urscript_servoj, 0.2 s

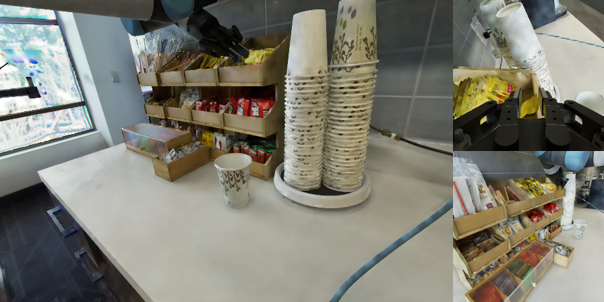R joints -186 -67 71 -108 -145 93, 679 -134 342, 7 -82 -56, -95 12 -29, 24. Camera 208 -516 327, 66 65 -38, 67 -74 -10
servoj([-3.2392, -1.1738, 1.2401, -1.8913, -2.5222, 1.6203])
rq_move(183)

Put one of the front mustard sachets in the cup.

servoj([-3.2402, -1.1758, 1.2504, -1.9259, -2.5204, 1.6184])
rq_move(184)
